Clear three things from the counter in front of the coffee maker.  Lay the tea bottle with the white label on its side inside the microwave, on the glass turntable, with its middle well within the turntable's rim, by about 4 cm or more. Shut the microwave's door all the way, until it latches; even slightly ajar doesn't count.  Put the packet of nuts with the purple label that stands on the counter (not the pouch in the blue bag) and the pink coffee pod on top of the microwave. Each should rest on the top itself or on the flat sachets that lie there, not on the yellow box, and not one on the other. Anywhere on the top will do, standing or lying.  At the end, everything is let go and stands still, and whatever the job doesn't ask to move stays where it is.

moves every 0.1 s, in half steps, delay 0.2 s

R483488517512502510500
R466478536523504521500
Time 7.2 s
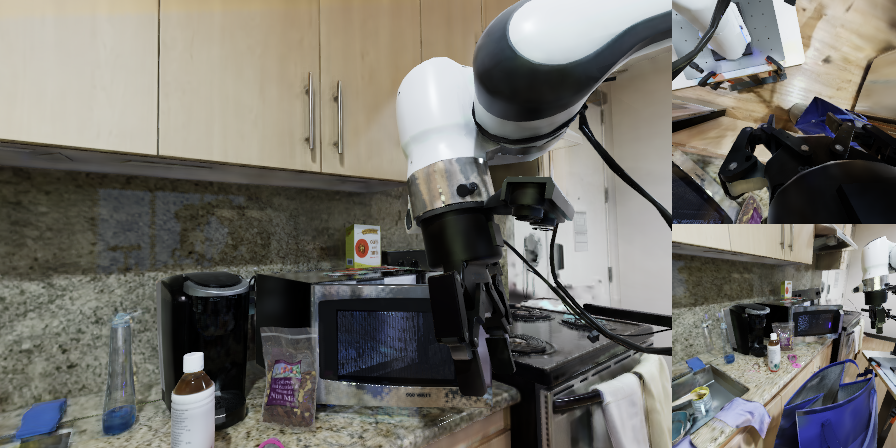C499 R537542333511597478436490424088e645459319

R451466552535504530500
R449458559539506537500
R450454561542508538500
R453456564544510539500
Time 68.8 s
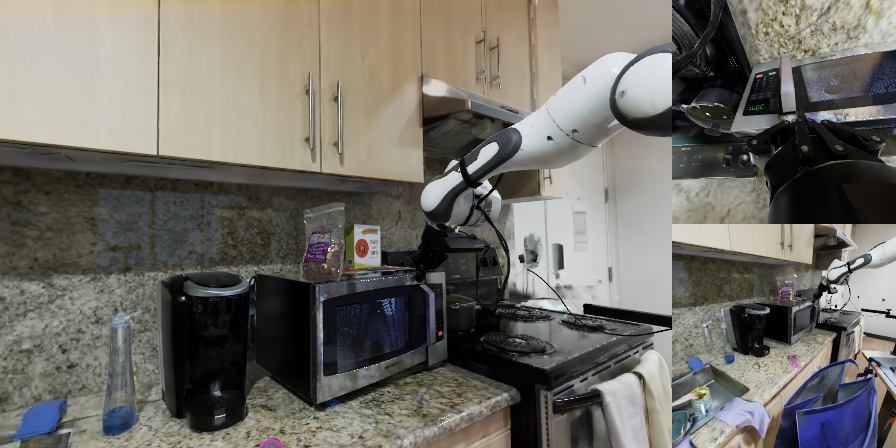C499 R554534492475585546413501451000e613461354

R480506382499508503500
R487506396499506503493
R483512397499508503500
R478518400498510501504
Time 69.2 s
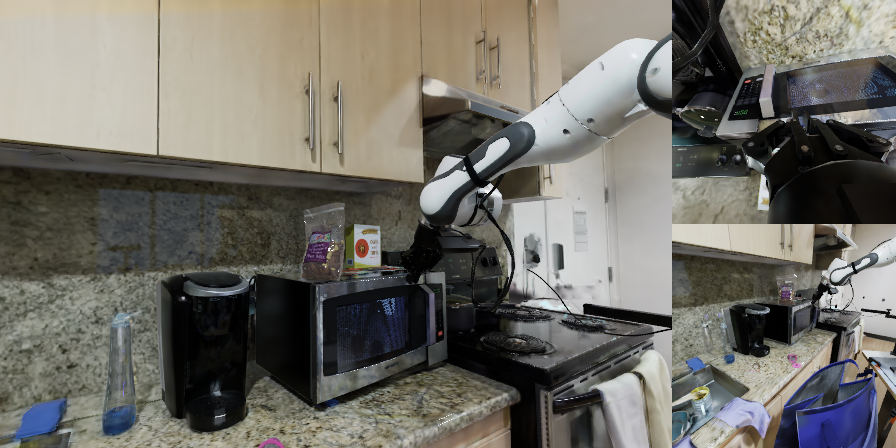C499 R547534482476585546412501452012e616459349

R470526396498510501509
R475522409499510503506
R473524410501510502507
R475524409501510502509
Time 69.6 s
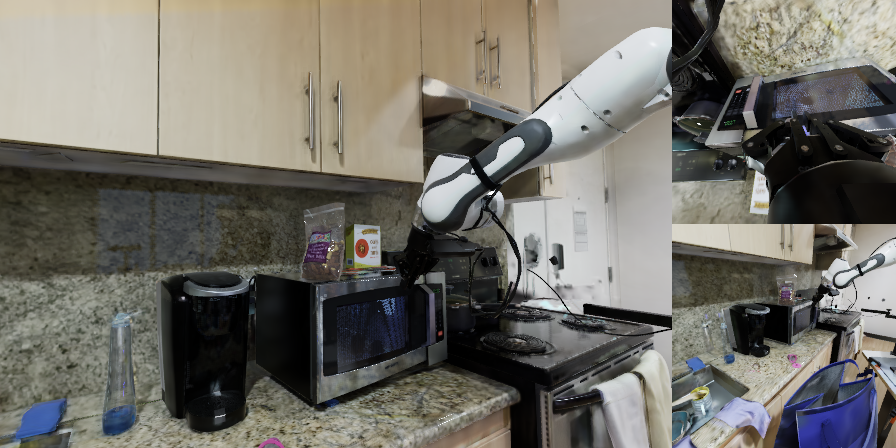C499 R541537471477586546411500455014e618458345

R468526403500510500509
R477520415498510501500
R477520415501510502509
R479520414500510500509
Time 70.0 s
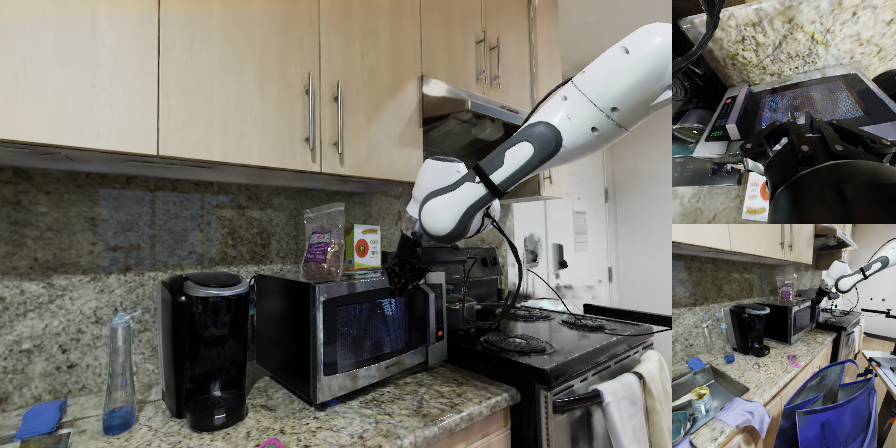C499 R533541462479586546409500458023e618457343

R474524407500512500507
R482520417500510500500
R481520415500510500509
R481522415500512500509
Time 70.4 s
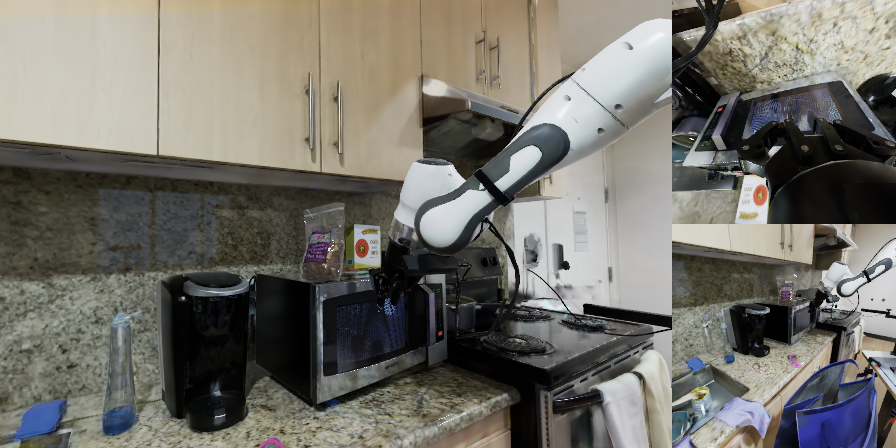C499 R526545452480586546408500460032e617457341

R477524408499512498507
R487520419499512498500
R487522419499512496509
R488522421499512496509
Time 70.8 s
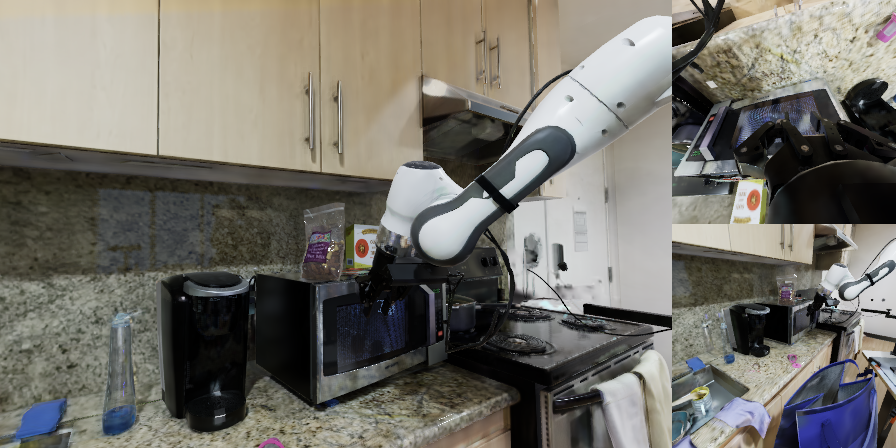C499 R518548442480586546407498463041e616457340

R481526415500514496507
R488522428500512496500
R484526429500512496508
R482528430500512496508
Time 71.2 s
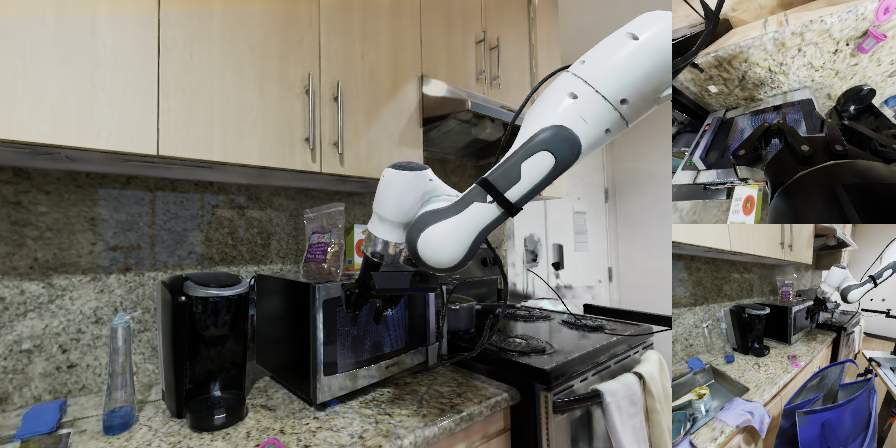C499 R511551432481587546406498466050e614457339

R477532425500514496507
R483526438500512496500
R479524437502512495509
R473522440502514495509
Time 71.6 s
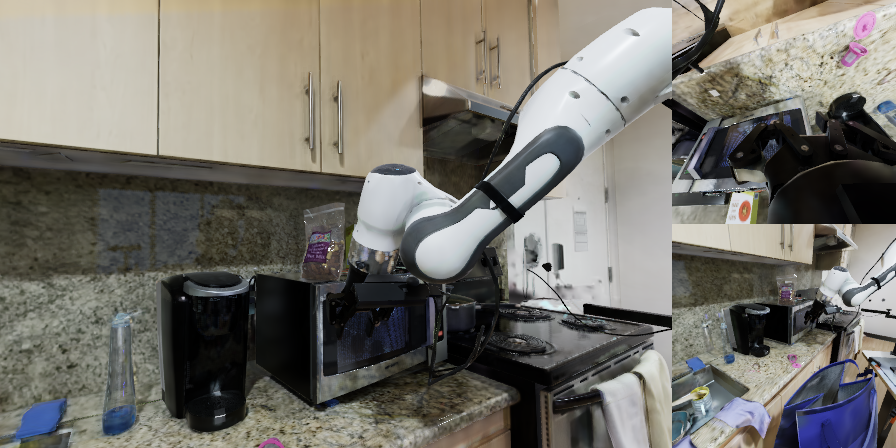C499 R505555422483588545405498469059e612457338

R467522433503514497509
R474518446503512497500
R470520447503512497506
R467522450505514496506
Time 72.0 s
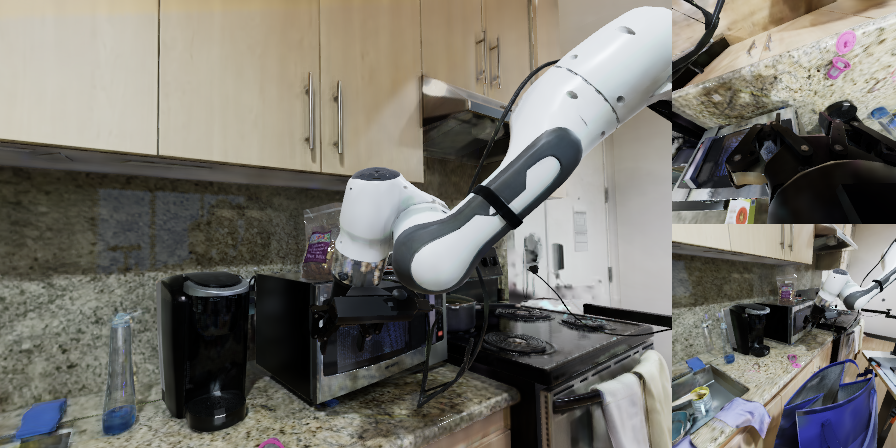C499 R498559412485588545404498472068e609458339

R460526444505514496505
R468522454505512496500
R462524456503512497500
R458526460503514497500
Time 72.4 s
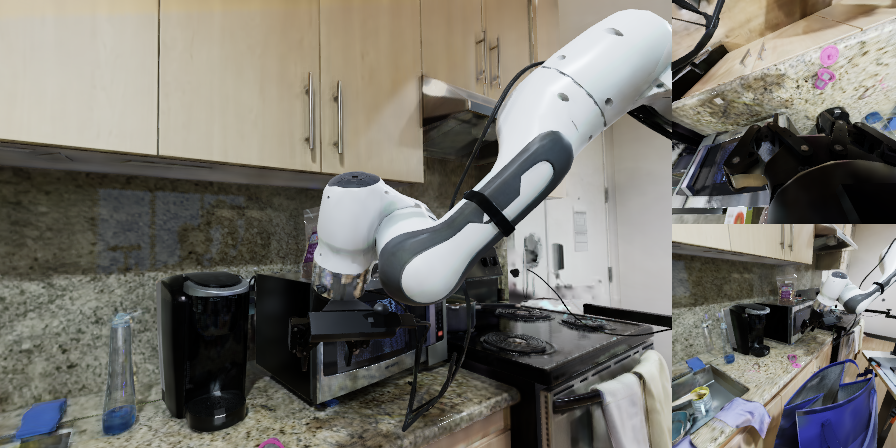C499 R491563403486588545403498475074e604460340

R450528457505514496500
R459524464505512496500
R455530465505512496500
R451534471505512496500
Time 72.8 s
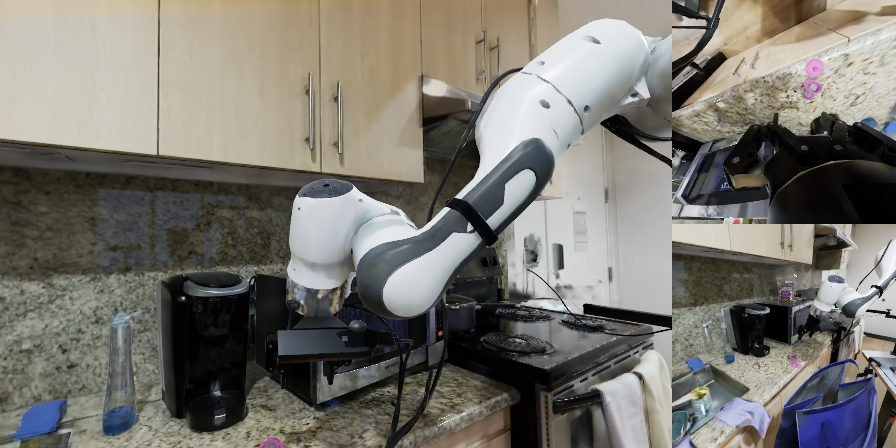C499 R483567395488589544402498478074e597462342

R447536473505514496500
R456532478506512498500
R468536495506510498500
R483536513506508498500
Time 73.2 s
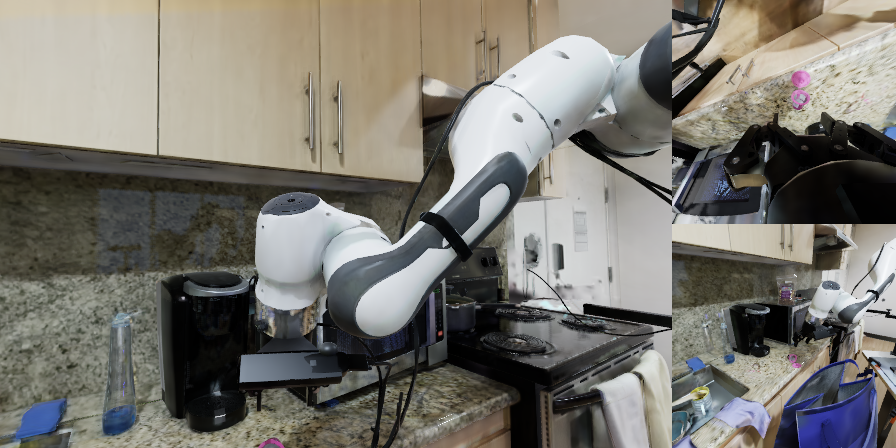C499 R475573390491590544402499481074e589466345

R496532523508508497500
R501528525508508499500
R502520523506508500500
R503514520506506500500
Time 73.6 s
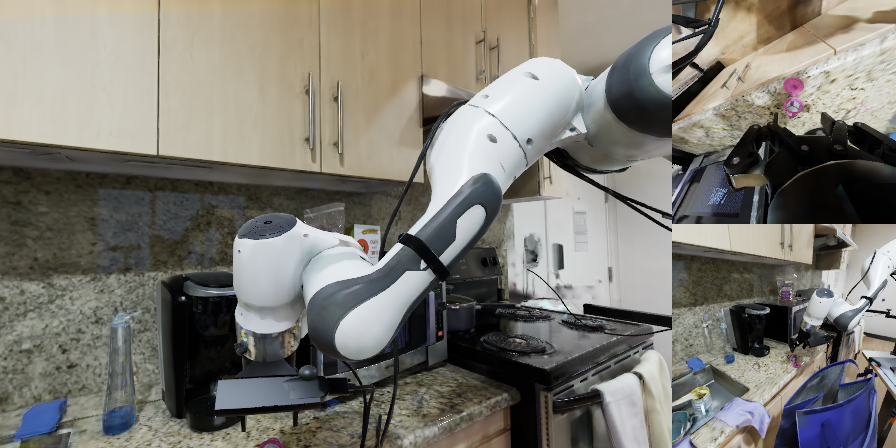C499 R472580390492590544402500482074e584470347

R503510518507506502500
R502508516507504502500
R504508516507504502500
R503508514507504502500
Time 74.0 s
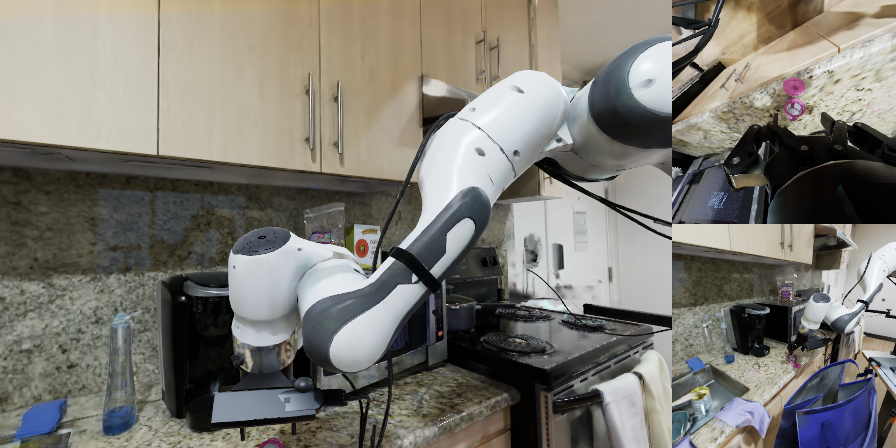C499 R471584392493590544401501483074e581472349

R503504514505504502500
R504498511506504504500
R503494509506504504500
R505490507506504504500
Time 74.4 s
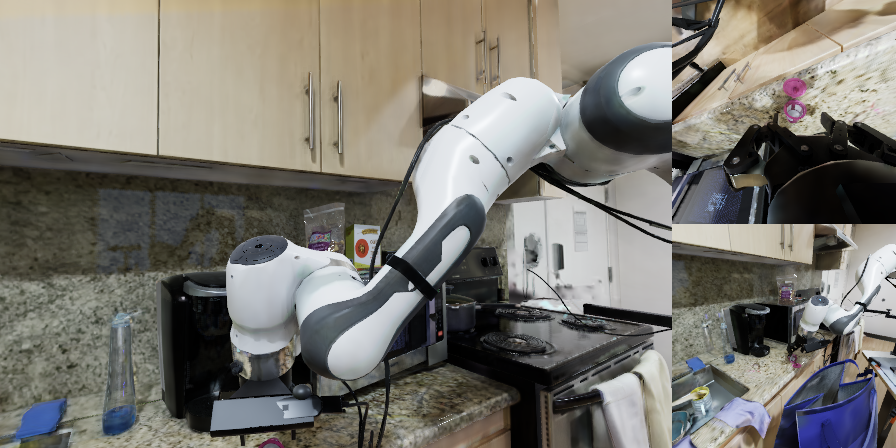C499 R471586393494590544401501484074e580473349

R505490507505502502500
R507490506505502502500
R507492506505502502500
R508492504
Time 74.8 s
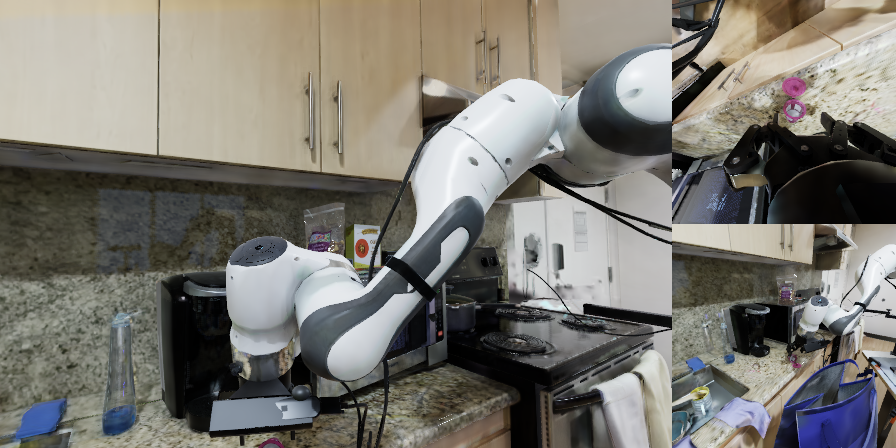C499 R471586393494589544401501484074e580473350

R509494501
R508494499
R508496497
R509496497
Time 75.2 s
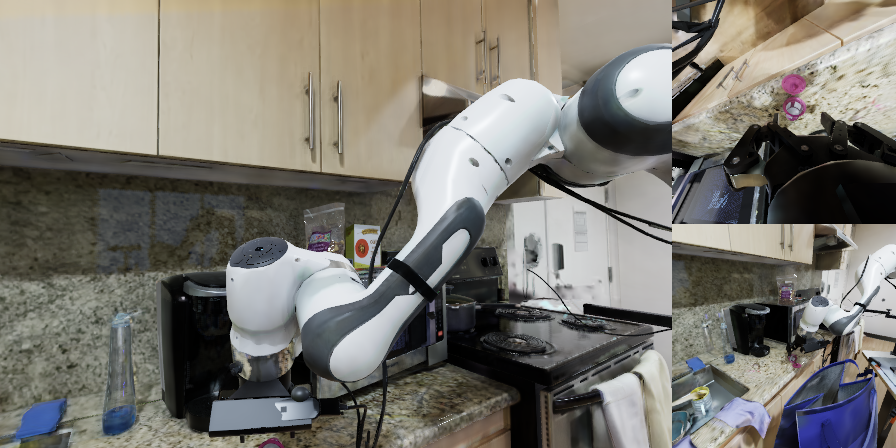C499 R470585394493588546401500485074e580473350

R509498497
R508498497
R506500498
hold
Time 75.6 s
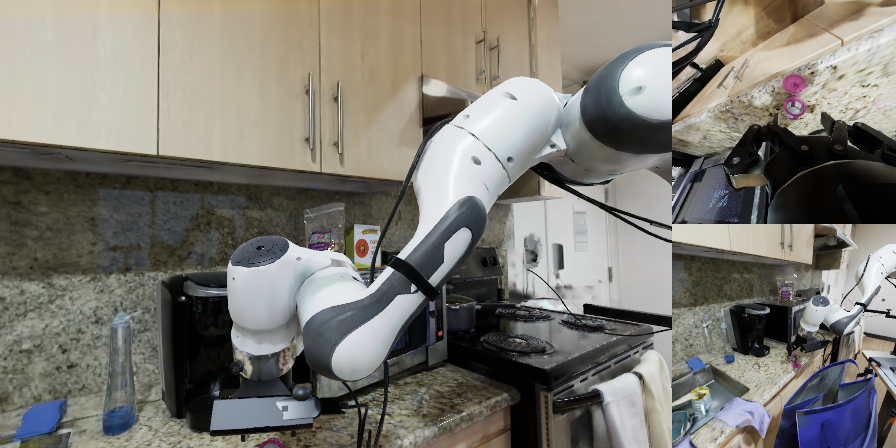C499 R471585394493588546401500485074e580473349

hold
hold
hold
hold
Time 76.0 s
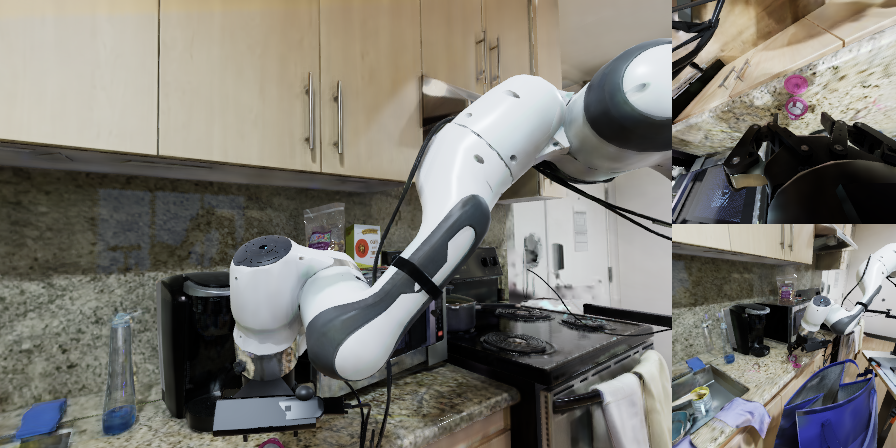C499 R472585393493588546401500485074e581472349

R496524512500498500500
R493542522500496500500
R493556526500494500500
R491552521
R487550518
R487544516
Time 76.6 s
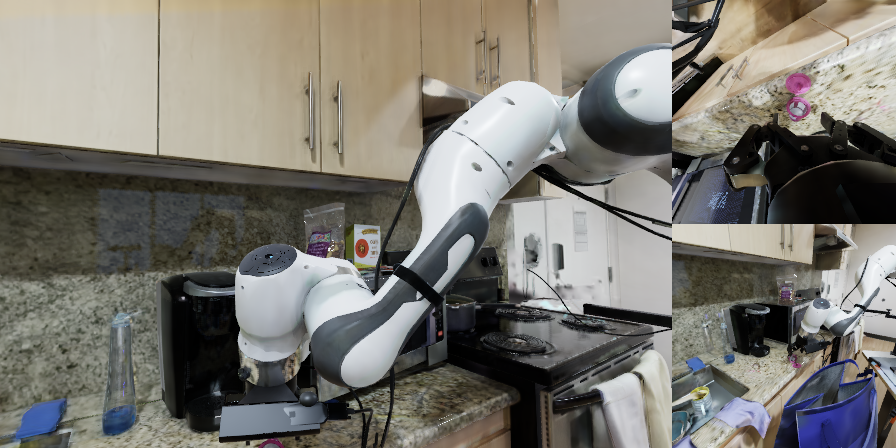C499 R472589396492588547402500483074e580473350

R485538516
R483534517
R483532517
R481530518
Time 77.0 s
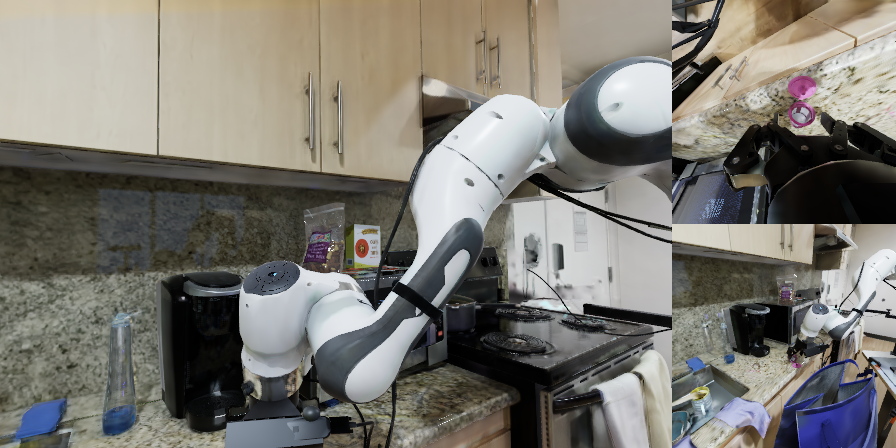C499 R473594398492588546402500482074e578475352

R478528517
R478528517
R477526517
R478520515
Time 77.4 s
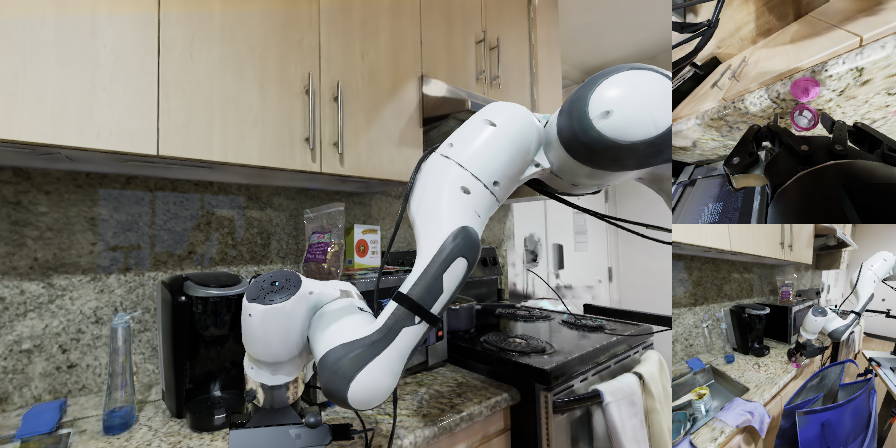C499 R473597399492588546402500482074e577476352

R477516513
R478512510
R478510510
R479510508
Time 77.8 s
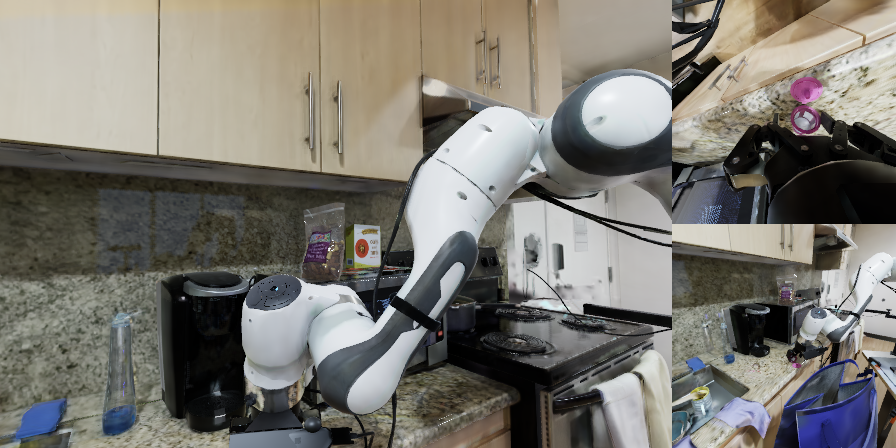C499 R473598400492588546402500482074e576477353

R479510508
R481512507
R487510505
R492506503
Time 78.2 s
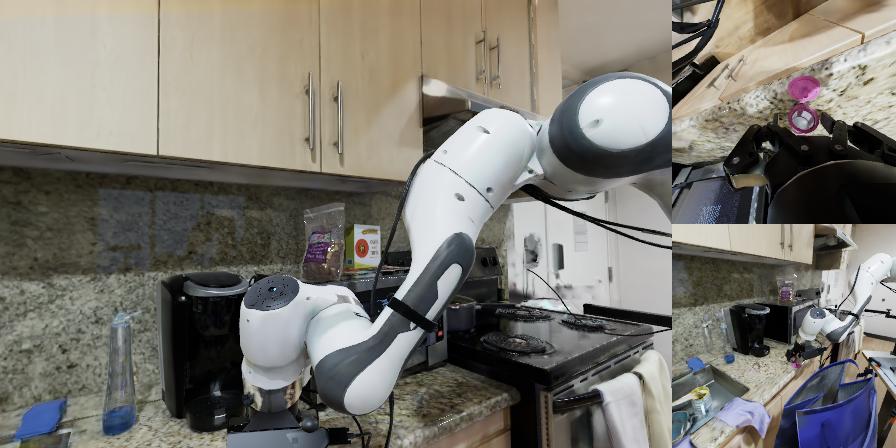C499 R471598400492588546402500482074e575478353

hold
hold
R504494499
R506496498
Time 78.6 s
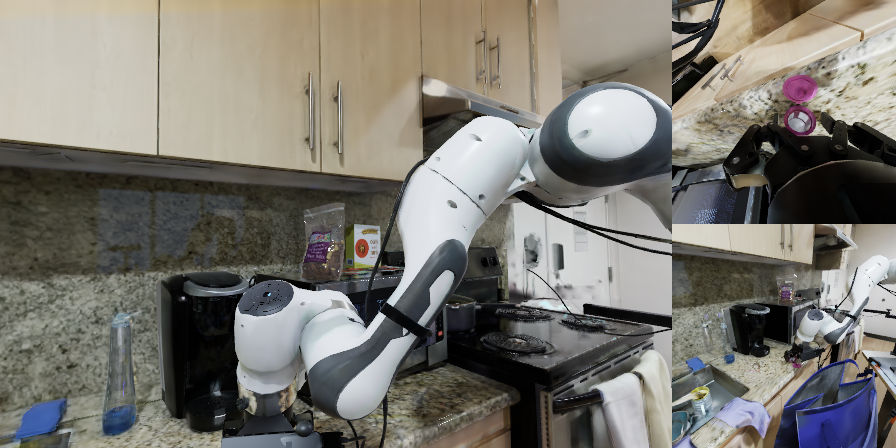C499 R469600401491588546402500482074e574480354

R508496497
R508496499
R509496501
R509496501
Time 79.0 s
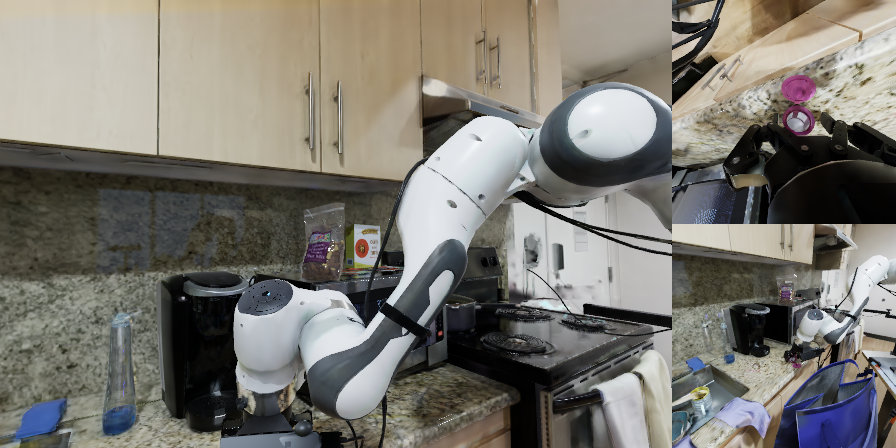C499 R469600401491588546402499482074e574480354

R508496499
R506496500
R506496498
R506496498
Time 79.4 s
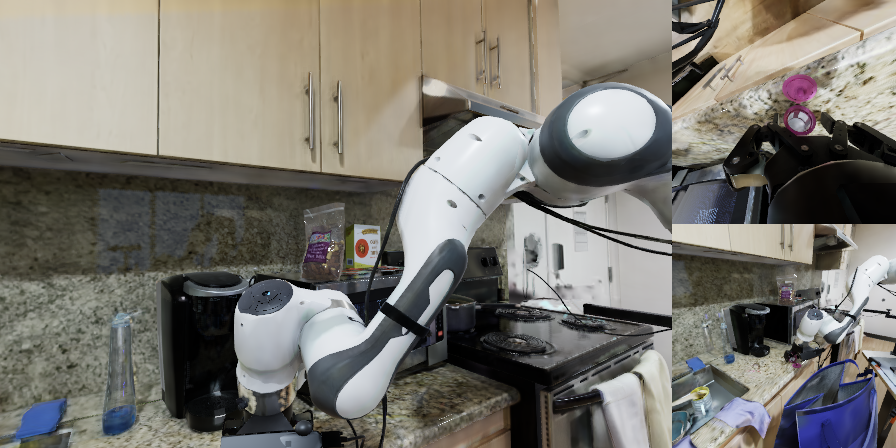C499 R469600401492588546402500482074e574480354

R504498499
R506498498
R506500498
R504500499
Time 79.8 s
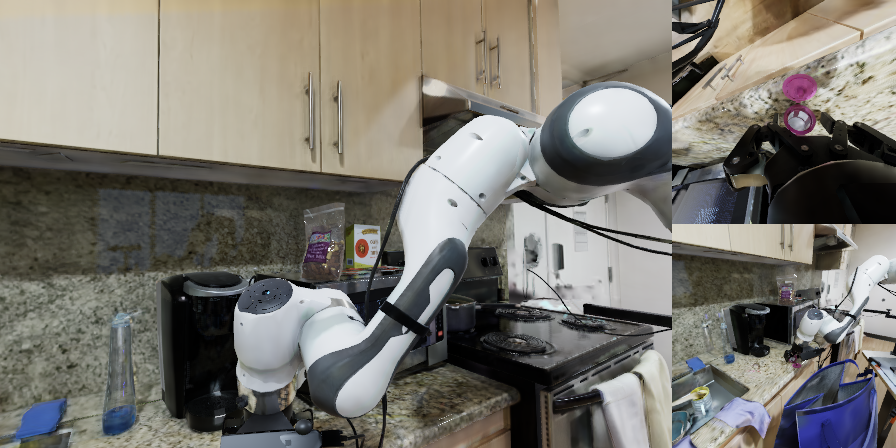C499 R469599401492588546402500482074e574480354

hold
hold
hold
hold
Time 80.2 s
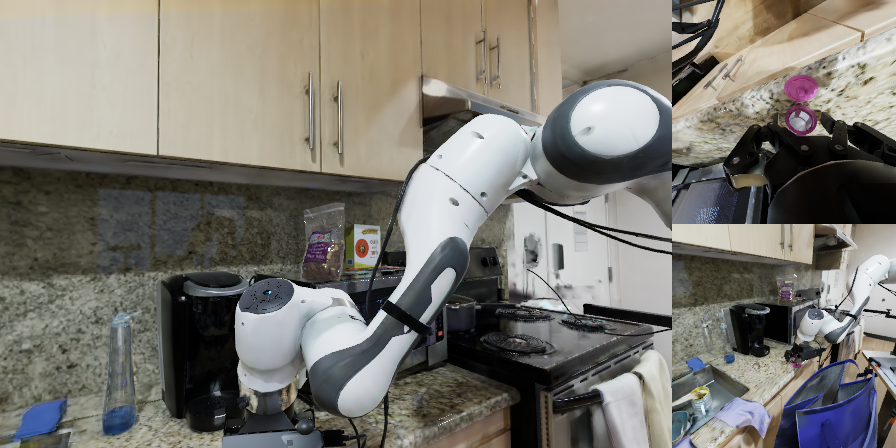C499 R470599401492588546402500482074e574479354

R500502500500498500460
R500502500500498500460
R498500501500498500460
R498500501500500500460
R498500501500500500460
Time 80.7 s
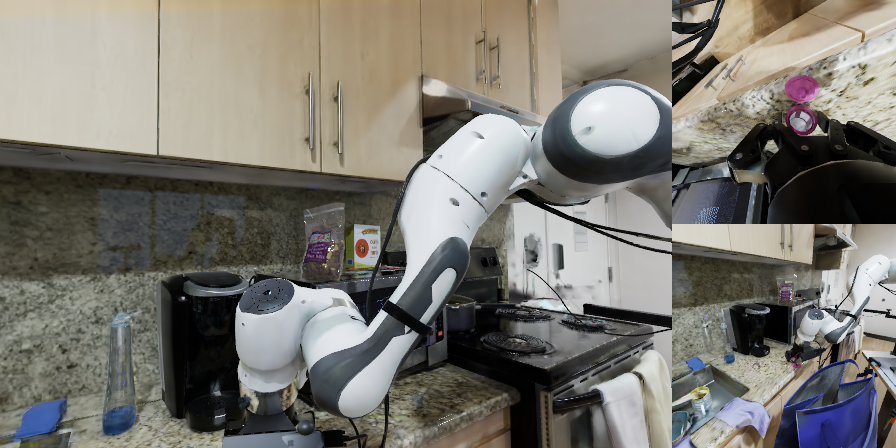C499 R470599401492588546402500482053e574479354

R498500501500500500460
R498500501500500500460
hold
hold
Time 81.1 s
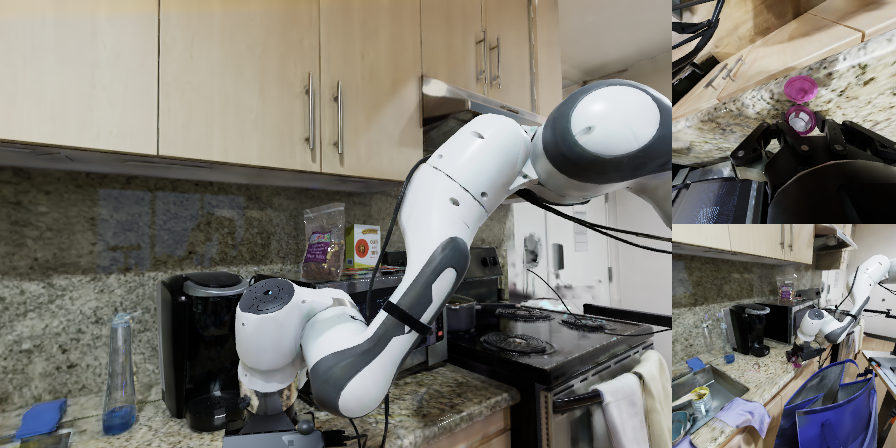C499 R470599401492588546402500482053e575478354

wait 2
R501456480
R505412462
R517370455
R533344456499498498490
R552338479499496496490
R567344503499494496490
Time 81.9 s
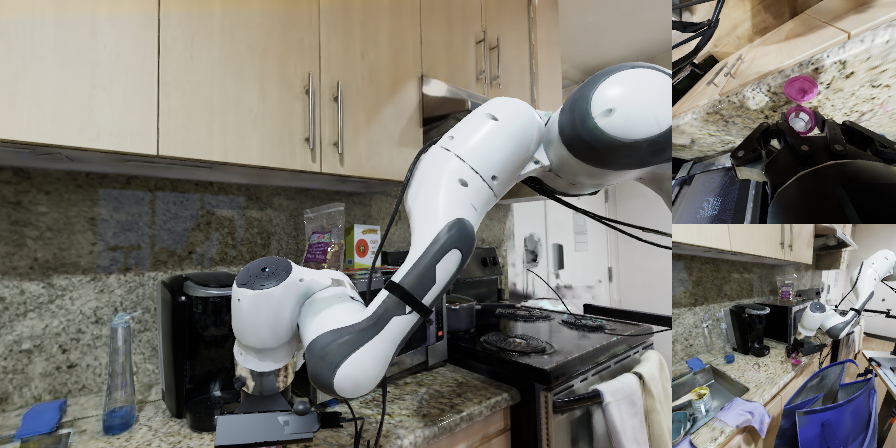C499 R469585397490588547402499482053e580474350

R576354525497494497490
R580364538497494497490
R583374550496494495490
R583380557496494495490
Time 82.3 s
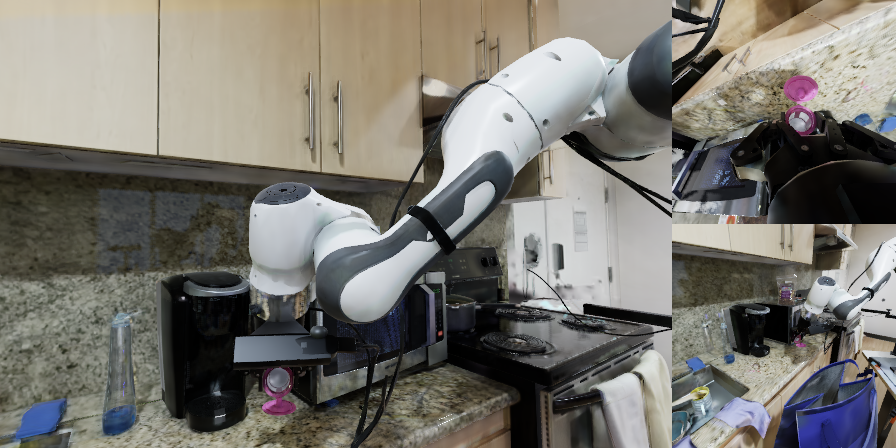C499 R476561400489587547402499480053e593465344

R585392569497494497490
R585400579497494497490
R589412591497494497490
R589420595495494498490
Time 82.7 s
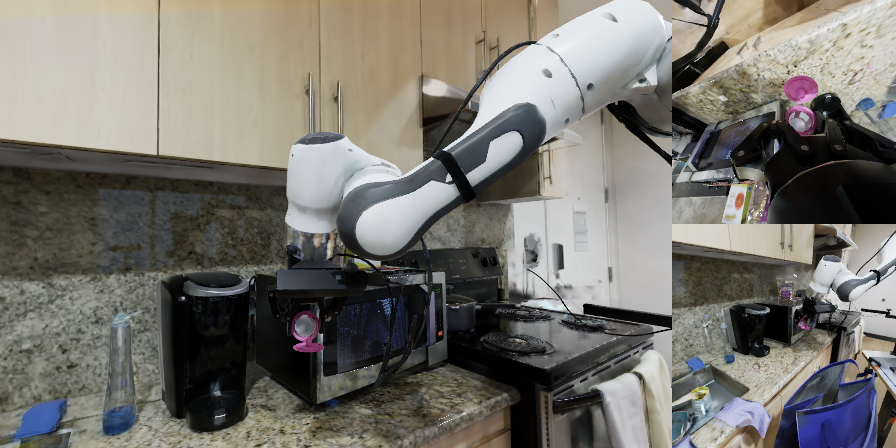C499 R487542411489587547403500477053e604460340

R577436587495494498490
R566446574495494498490
R553454563496496500490
R535468542
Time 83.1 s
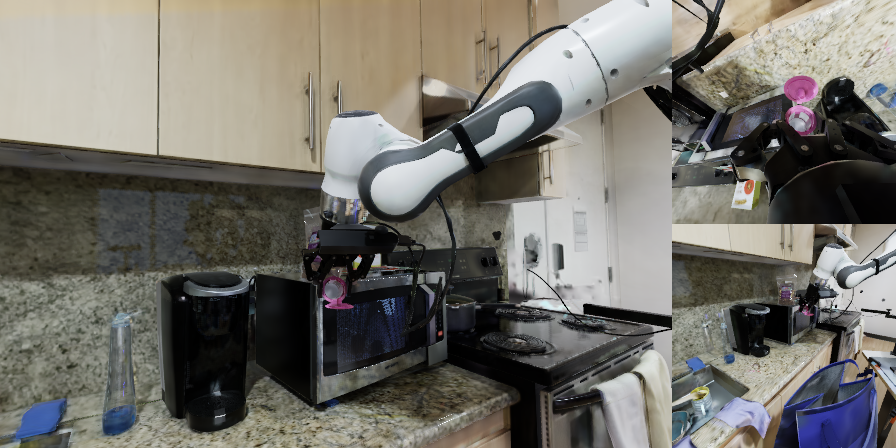C499 R499532425488588547403500476053e611458338

R532468546496496500490
R532466552497494499490
R536460563497494499490
R527464556
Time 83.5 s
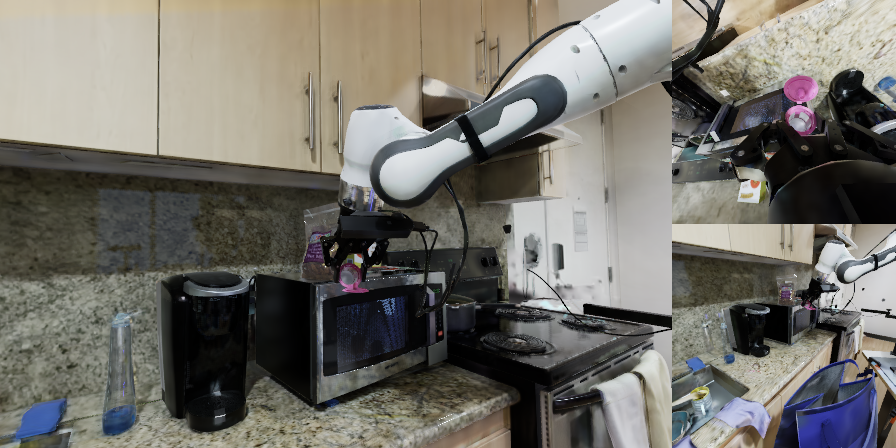C499 R507526434488588547403500475053e614457338

R527466560
R526470565
R530470574496496500490
R522476564496496500490
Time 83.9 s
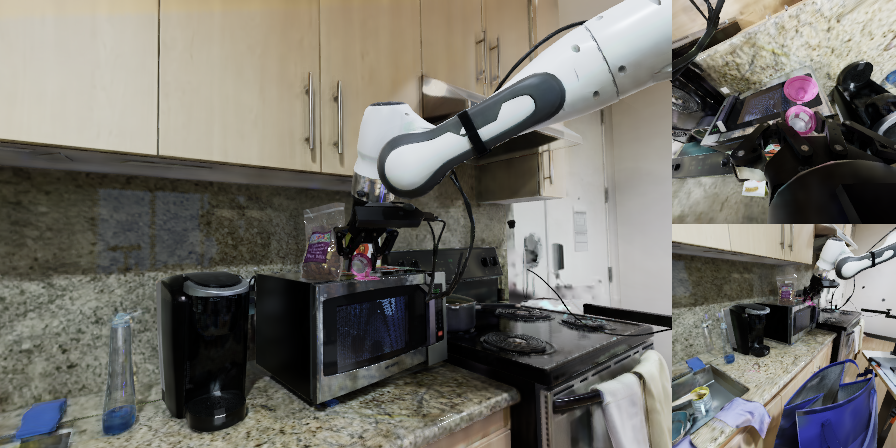C499 R513521443488587547404501474053e615457339

R520482571496496500490
R516488577496496500490
R518492589496496500490
R510494578
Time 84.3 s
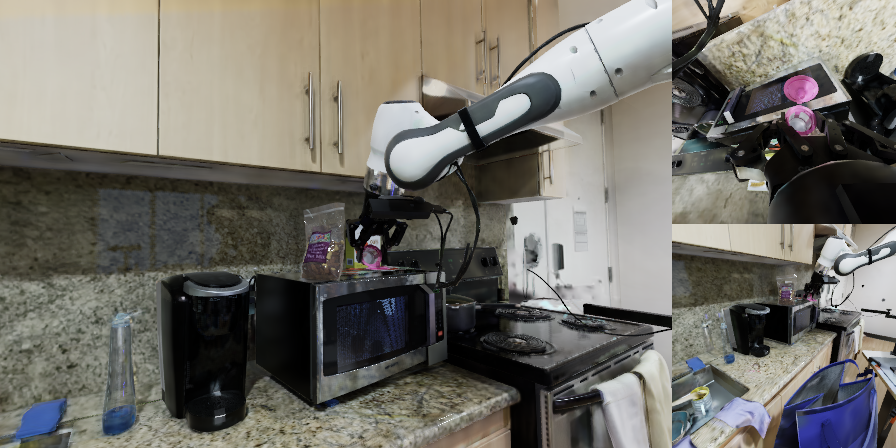C499 R520517452487587547404500473053e615457340

R507496583
R505498588
R508498597496494501490
R503500584
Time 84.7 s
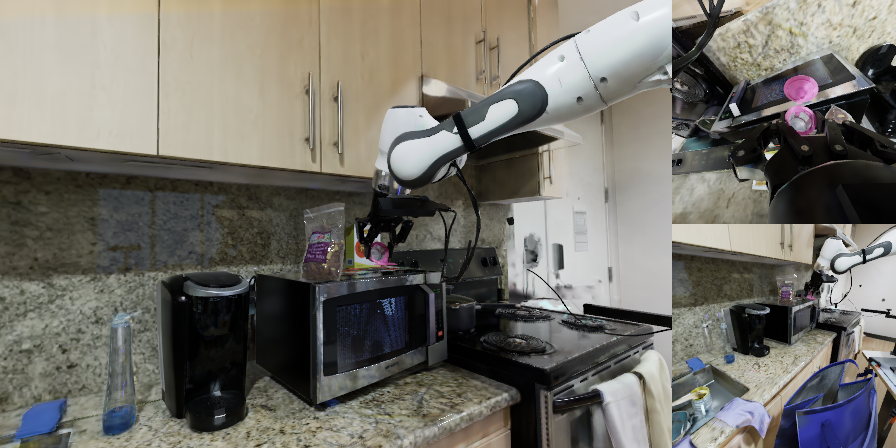C499 R525516463487588546404501473053e614458344

R494502592
R483504598
R476504609
R477506594
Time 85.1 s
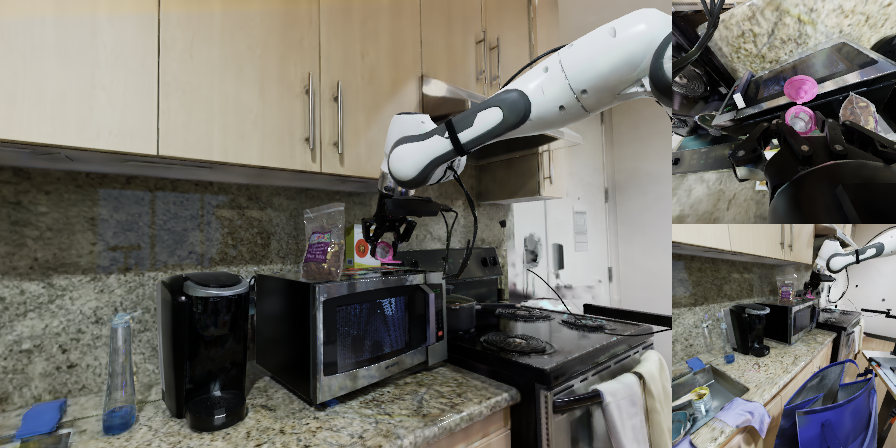C499 R528516474487588545404500472053e611460350

R462512593
R448516590
R438518587
R442518579
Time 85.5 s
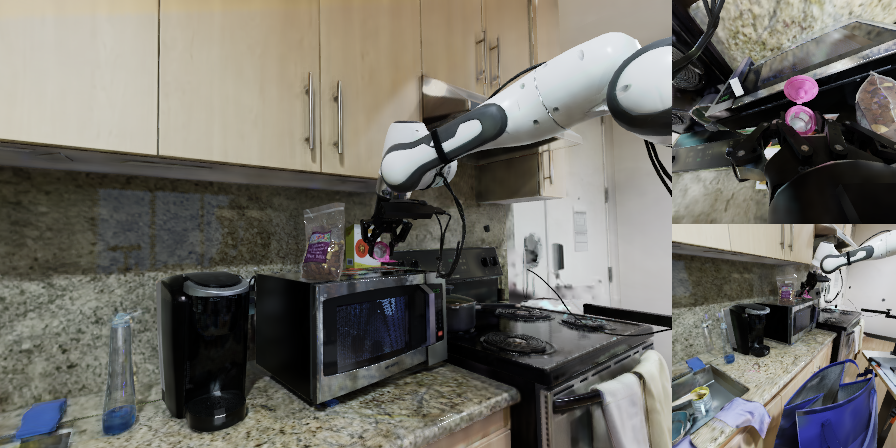C499 R527516485486588546404500471053e605464358

R450528567
R458534554
R467536542
R472534534
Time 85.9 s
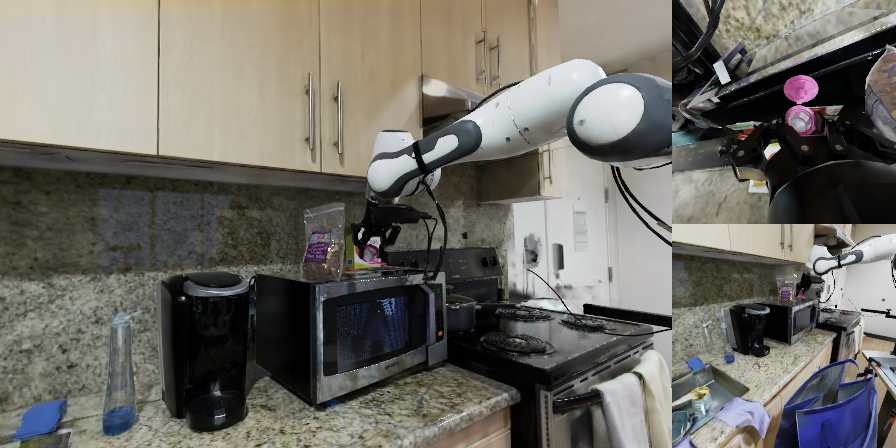C499 R521519493487588546404500471053e600468365

R474528529
R477524525
R477522524
R477522524
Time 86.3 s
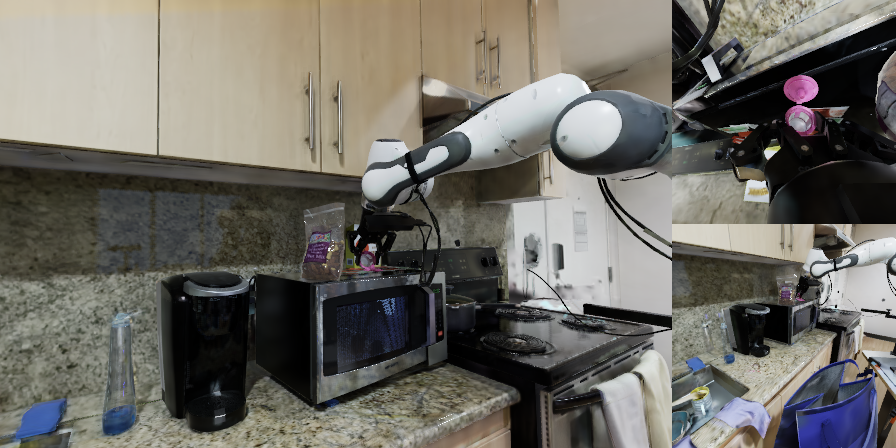C499 R519523496487588545404501472053e597471368

R477522524
R477520524
R478516521
R480510520
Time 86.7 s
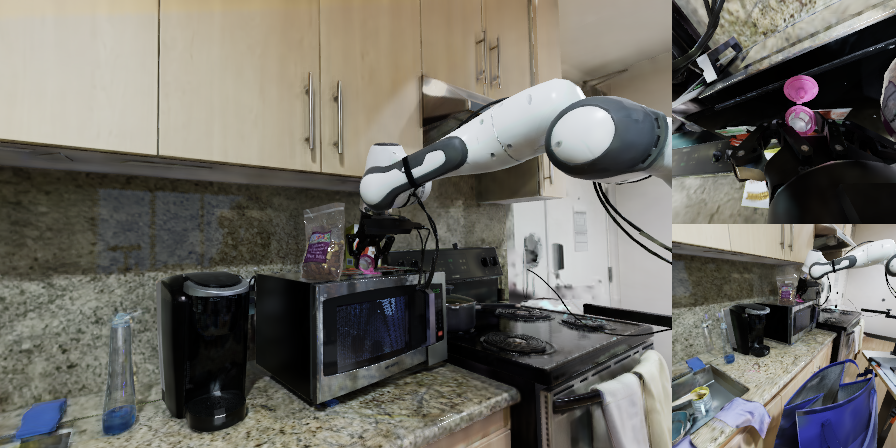C499 R519526497488589545404501472053e596472369

R481508518
R483506517
R483506517
R485508516
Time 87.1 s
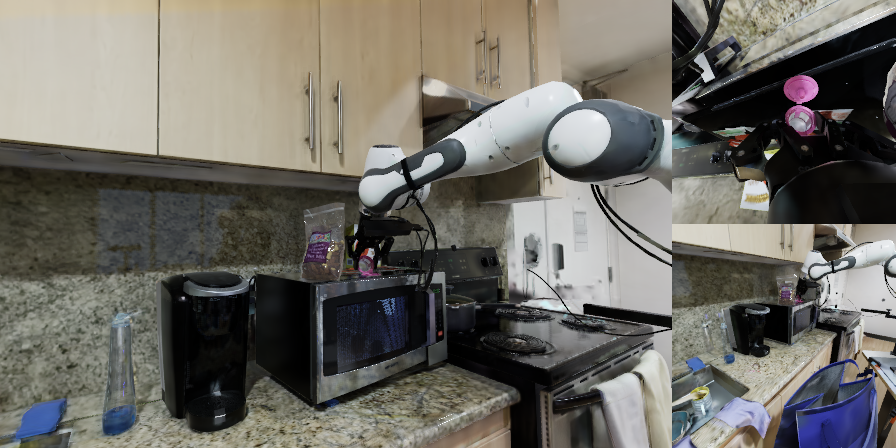C499 R518526497487589545404501471053e596473370

R488506513
R492506507
R494506502
R497504499
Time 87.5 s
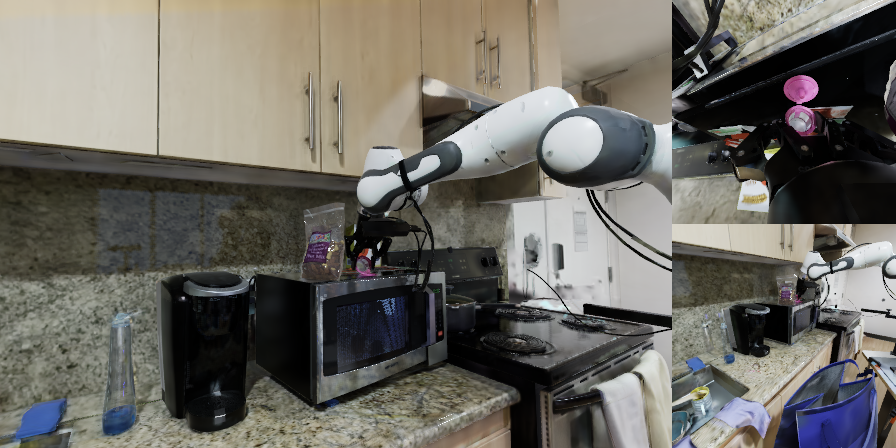C499 R517526499486588545404500470053e595474372

R499504496
R500504496
R500504496
R500504496
R500504496
R500504496
R500504496
R500504496
R500504496499500498525
R500504496499500498524
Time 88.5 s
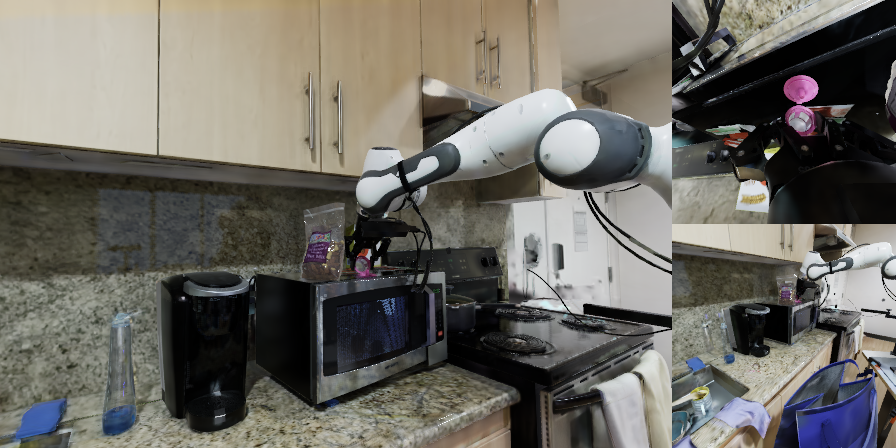C499 R516527500486588545404500470053e594475372

R500504496499500498525
R503500497500500500518
R506490500502500499509
R507484502
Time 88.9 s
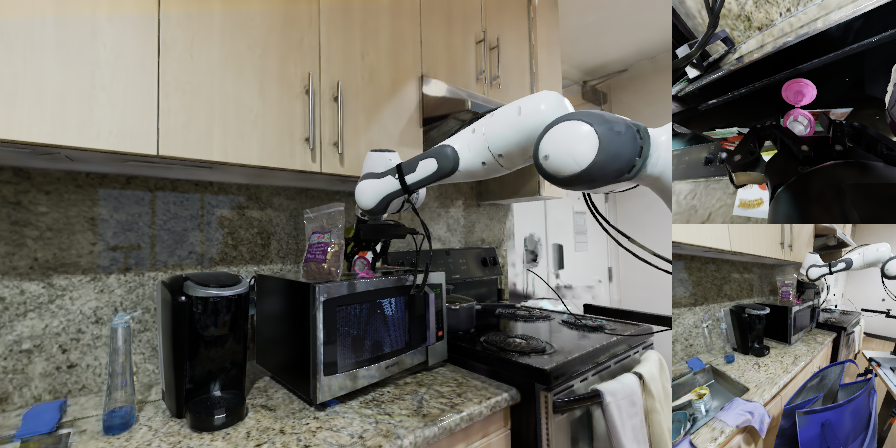C499 R515529499486589544405500470077e594475372

R507484502
R507486502
R506488500
R504494500
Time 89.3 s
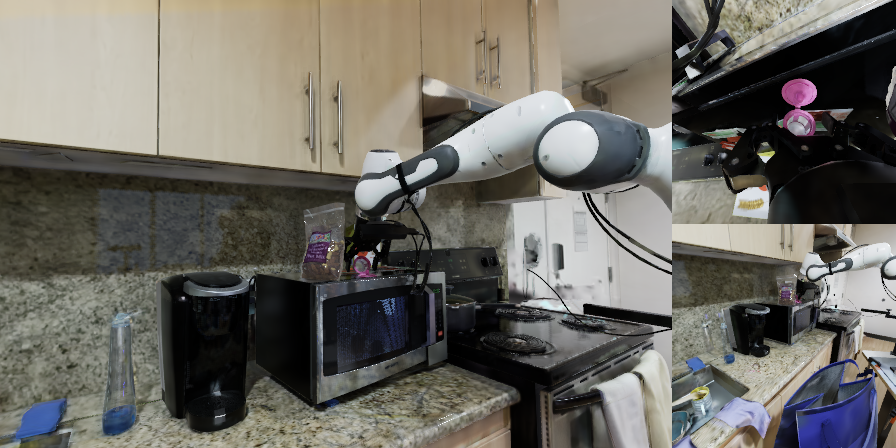C499 R516528499486589544405500470077e594475372

R504498499
R504502499
R512460485
R521416471
